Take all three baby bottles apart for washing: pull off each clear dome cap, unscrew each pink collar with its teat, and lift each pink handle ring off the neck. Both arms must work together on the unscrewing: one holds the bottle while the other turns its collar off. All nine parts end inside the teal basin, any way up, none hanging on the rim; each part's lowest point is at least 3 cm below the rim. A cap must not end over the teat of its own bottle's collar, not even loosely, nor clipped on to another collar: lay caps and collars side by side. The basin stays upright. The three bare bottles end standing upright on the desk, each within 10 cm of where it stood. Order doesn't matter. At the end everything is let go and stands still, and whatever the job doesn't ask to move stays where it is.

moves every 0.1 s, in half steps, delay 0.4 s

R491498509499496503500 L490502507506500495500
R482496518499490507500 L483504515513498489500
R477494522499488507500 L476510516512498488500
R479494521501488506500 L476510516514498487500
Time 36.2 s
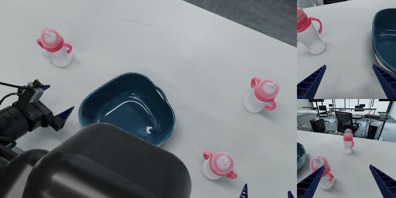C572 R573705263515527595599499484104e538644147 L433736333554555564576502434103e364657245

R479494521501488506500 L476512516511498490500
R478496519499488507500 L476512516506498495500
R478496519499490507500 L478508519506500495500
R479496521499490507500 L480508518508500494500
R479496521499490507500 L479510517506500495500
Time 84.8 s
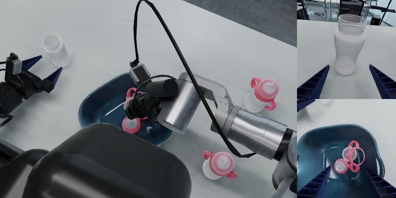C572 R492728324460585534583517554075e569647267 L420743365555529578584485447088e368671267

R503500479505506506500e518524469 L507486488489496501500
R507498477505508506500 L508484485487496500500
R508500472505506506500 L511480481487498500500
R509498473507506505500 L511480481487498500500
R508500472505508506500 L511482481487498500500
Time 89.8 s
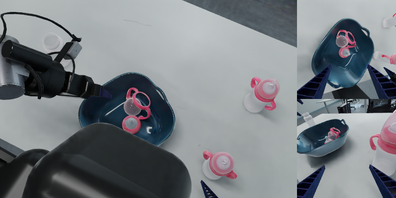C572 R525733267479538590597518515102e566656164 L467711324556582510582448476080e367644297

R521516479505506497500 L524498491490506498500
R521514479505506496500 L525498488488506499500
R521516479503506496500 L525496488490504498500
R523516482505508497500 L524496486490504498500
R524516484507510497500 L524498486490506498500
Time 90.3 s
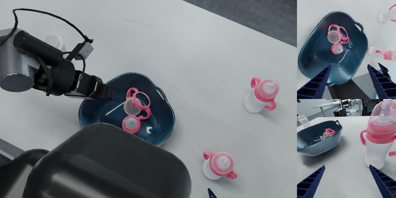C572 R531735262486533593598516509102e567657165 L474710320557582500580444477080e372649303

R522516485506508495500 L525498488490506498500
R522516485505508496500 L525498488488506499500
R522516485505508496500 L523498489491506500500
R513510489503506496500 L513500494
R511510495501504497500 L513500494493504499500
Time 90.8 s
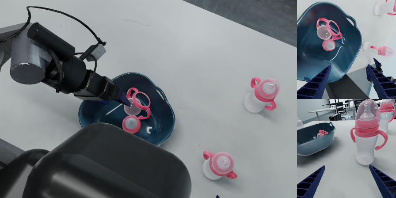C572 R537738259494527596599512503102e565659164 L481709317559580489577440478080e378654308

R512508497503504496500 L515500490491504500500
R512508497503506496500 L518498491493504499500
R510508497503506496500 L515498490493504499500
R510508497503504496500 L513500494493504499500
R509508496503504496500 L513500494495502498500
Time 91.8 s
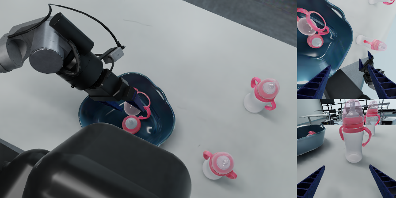C572 R543742256505520598600507494102e560665164 L490708312559577475574436479080e387661313

R506506504503504496500 L501500497
R507506505503506496500 L503500496497502499500
R506504504503506496500 L503502496
R507504505503506496500
R507506505502506495500 L501500497
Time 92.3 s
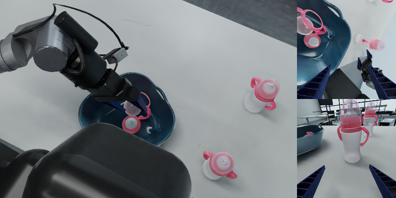C572 R544742257508518598599505491102e559667164 L491708312559576473574435479080e389662314

R509506505504506494500 L502500499498502501500
R509506505503506496500 L504500498
R507506505503504496500
R506504504502504495500 L501502497497500499500
R503504501
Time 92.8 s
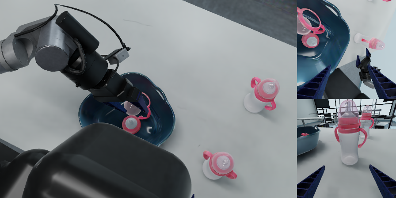C572 R546743259514515598599503486102e555670164 L492708311559575472573435479080e390663314

hold
hold
hold
hold
hold
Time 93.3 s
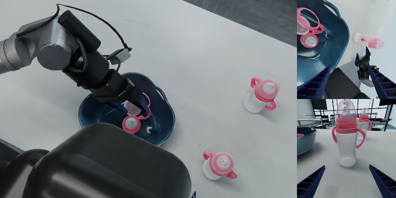C572 R547744260517512598598500483102e553673165 L493708311559575471573434479080e391663314

hold
R503502510
R504504522
R506502531
R506500531
R506502531
R504502531
R504502531
R505502529
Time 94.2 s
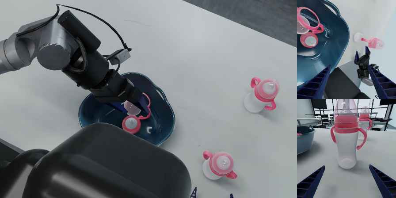C572 R548745264517513598598500483102e553675166 L493708311559575470573434480080e391663314

R506500526
R505502524
R501500521
R502502519
R503502516
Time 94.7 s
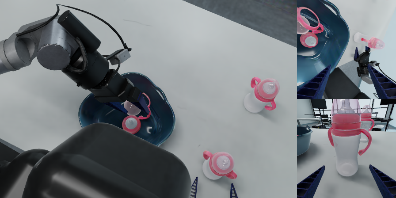C572 R549745271517513598598500483102e553678169 L493708311559575470573434480080e391663314

R503502516
R502502514
R502502514
R502502513
R503500510
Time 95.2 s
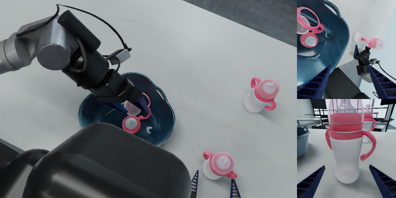C572 R550746276517512598598500483102e553679171 L493708311559575470573434480080e391663314

R503502510
R501500511
R501500511
R501502511
R502500513
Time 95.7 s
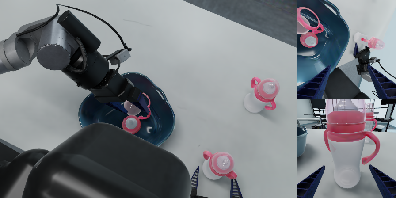C572 R550746278517512598598500483102e553681172 L493708311559575470573434480080e391663314

R503502510
R501500506
R501502506
R502502508
R502500508
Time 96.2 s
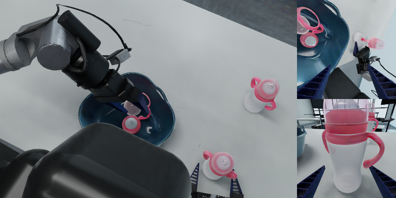C572 R551746281517512598598500483102e553682173 L493708311559575470573434480080e391663314

R501500506500500500460
R500500504501500502460
R501500502501500502460
R500500500500500500460
R498500501500500500460
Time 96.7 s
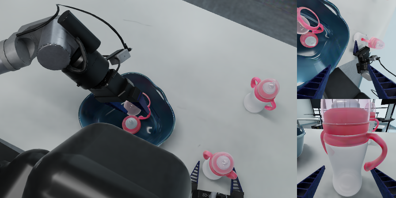C572 R551747282517512598598500483096e553682174 L493708311559575470573434480080e391663314

R498500501500500500460
R496490502495496498460
R495478503488494494490
R496468502488494493490
R496472502493496495490
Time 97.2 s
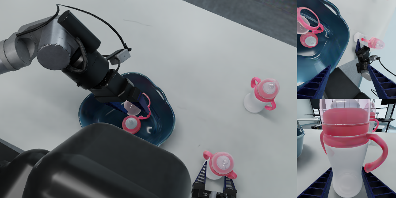C572 R551746283518512598598500482060e553682174 L493708311559575470573434480080e391663314

R490478503489494490490
R482482504481488483490
R486480507487490486490
R486484507488490484490
R481496507484488481490
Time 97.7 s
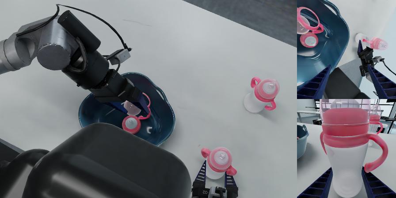C572 R550742283514521597599492488060e553678169 L493708311559575470573434480080e391663314

R487490506490492489490
R495490504493496490490 L510502493
R493496503491494486490e575486513 L520502486
R483498506489490487490e593486522 L524504482
R479496508492488488490 L523504482
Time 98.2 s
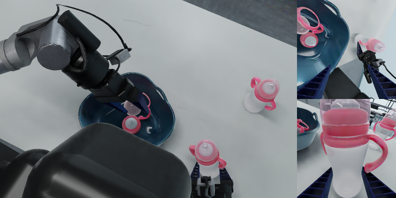C572 R544740285507533594597476502060e542677164 L493708311559575470573434480080e391663314

R483498506494488487490 L523504482
R487500506494490487490 L523504482
R487500506495492489490 L523506482
R487498506495492489490 L523506482
R488500503492492488490 L523504482501500502500
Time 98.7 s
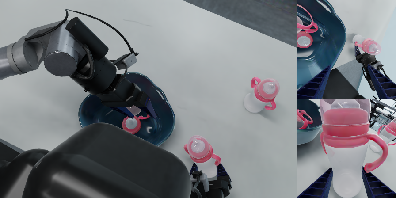C572 R542740286505540592593465510060e552675166 L498709307560575470573434480080e394666315

R489498505495492489490 L523504482
R489498505496492491490 L521504483
R491502504496492491490 L519504484
R491500504496492491490 L515504486
R493500503496494491490 L514504487
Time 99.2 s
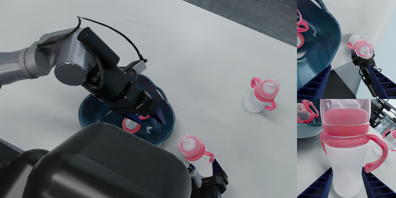C572 R539740286503545589588456519060e559675171 L504710303559575471573434481080e399668317

R493498503497494493490 L513504489
R495498503497496495490 L511502490
R496498502 L506502495
L506502495
L508504494
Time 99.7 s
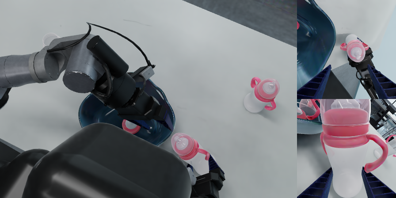C572 R537741287501549587582450527060e563675174 L508711300559575471573434480080e404670317

L508504494
L508504494
L506502495
R501500502499498498490 L506502495
R501500502 L506504495
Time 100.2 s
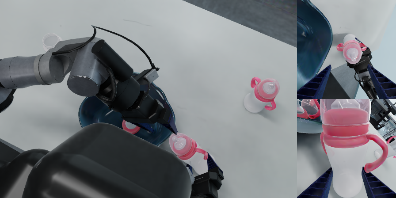C572 R537741287501550587581449528060e564675175 L511711298559575470573434480080e406671318

L506504495
L507504497
L507502497
L506502495
L506504495
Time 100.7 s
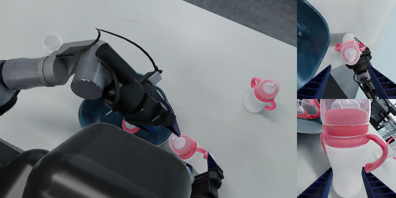C572 R537741288501550587581448529060e564676176 L513711297559575470573434480080e408672318

R500500500 L506504495
L504502498
hold
hold
hold
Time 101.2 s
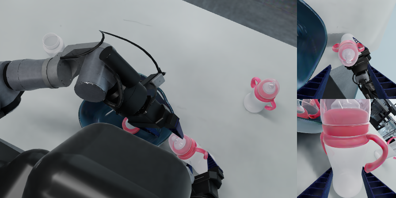C572 R537741287501550586581448529060e564675176 L515712295559575470573434480080e411673318

hold
L516526492
L532548484
L534548479
L529542482
L515524490501500502460
L505510496501500502460
L501502502500500500460
